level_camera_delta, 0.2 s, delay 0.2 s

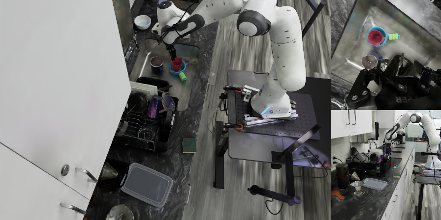R 32 1078 1012, 10 99 0, 31 -3 -95, 88. Camera 1187, 0 86 50, 100 0 0

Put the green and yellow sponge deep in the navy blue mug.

R540468447504491500500
